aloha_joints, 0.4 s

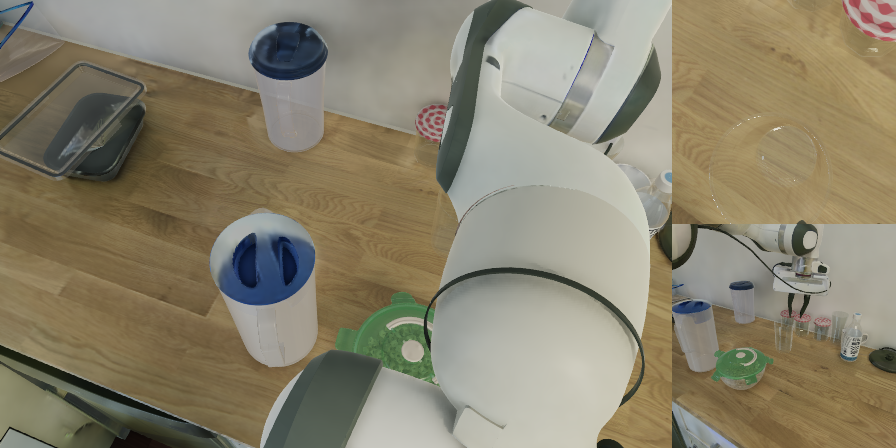R joints -11 21 5 -83 2 104 9, 660 -57 182, -4 8 -100, 50 -86 -9, 34. Camera 144 13 806, 51 19 -84, 35 -94 0
[-0.187, 0.374, 0.091, -1.456, 0.028, 1.812, 0.158, 0.39]

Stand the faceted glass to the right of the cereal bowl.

[-0.158, 0.463, 0.093, -1.458, 0.018, 1.905, 0.189, 0.39]
